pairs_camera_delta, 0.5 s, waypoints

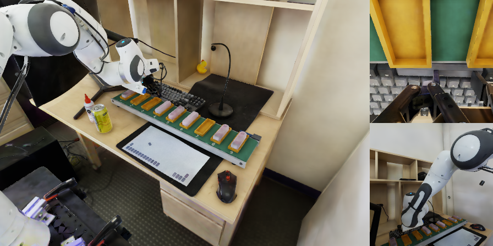R -155 -158 1115, 27 49 83, -79 -38 48, 46. Camera 632, -1 -77 -64

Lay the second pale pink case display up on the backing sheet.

position x=-6 y=-41 z=-43 rotation rx=+0.2 ry=+0.0 rz=+0.5 grip=+1
